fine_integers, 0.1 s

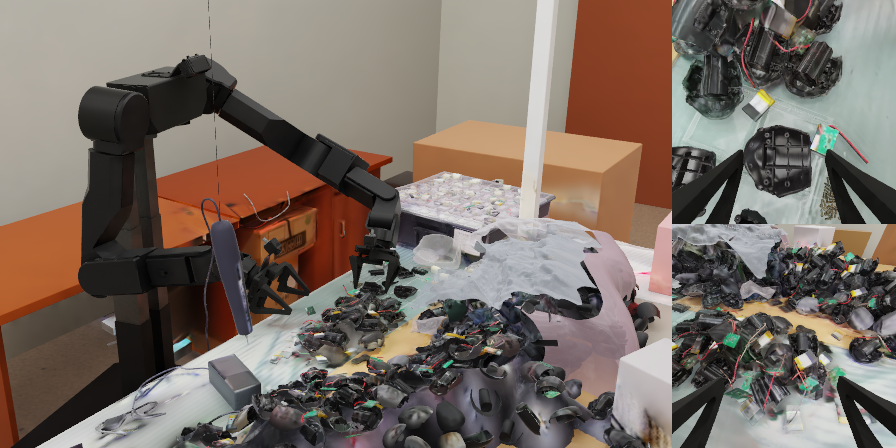R 440 -229 85, 94 -1 -35, 0 -100 3, 99. L 527 30 19, 1 -60 -80, -100 -2 1, 73. Camera 1032 -1606 804, -32 88 -34, 94 34 0
44021,-22940,8472,25643,274,17799,9943,52723,3048,1859,18729,-18233,6230,7306

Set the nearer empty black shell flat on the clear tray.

44021,-22922,8471,25645,278,17800,9943,54218,2882,4918,19179,-17895,6463,7412
